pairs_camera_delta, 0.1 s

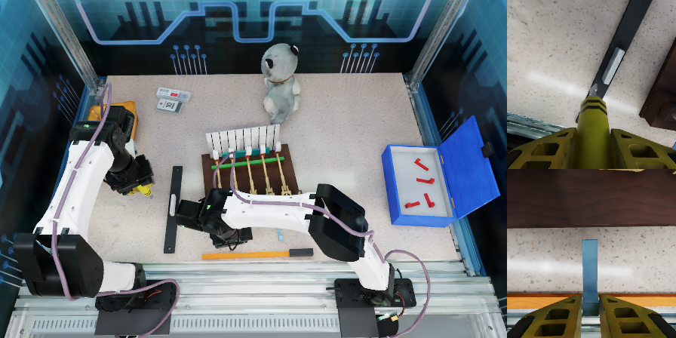R -45 181 927, 13 36 92, 98 -21 -5, 9. L -278 45 873, 8 44 90, 91 -40 11, 21. Camera 956, 0 -50 -87

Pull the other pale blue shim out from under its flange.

R: position x=+21 y=-4 z=-8 rotation rx=+1.9 ry=-4.5 rz=+2.4 grip=-9 | L: position x=+0 y=+0 z=+0 rotation rx=-0.1 ry=+0.0 rz=+0.1 grip=-21
